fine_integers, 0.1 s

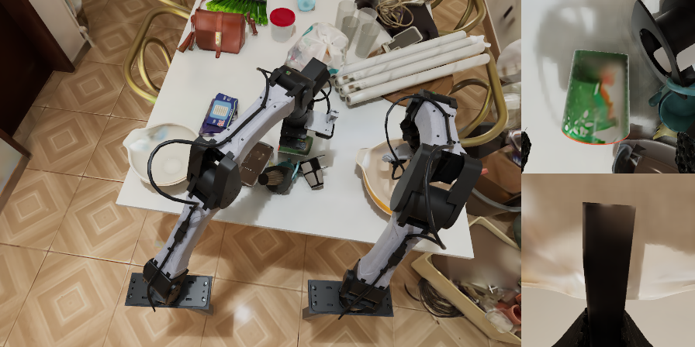R 299 -451 137, -29 -59 -75, 91 -42 -3, 17. L 415 -91 143, 21 -18 -96, -95 18 -24, 93. Camera -91 6 858, 46 0 -89, 4 -100 1
29861,-45094,13660,22233,14440,-8551,1663,41543,-9119,14299,-19320,23751,-4235,9316

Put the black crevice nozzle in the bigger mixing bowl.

29508,-46020,12034,22025,14059,-8646,140,41550,-8859,13126,-19480,23712,-3732,9400
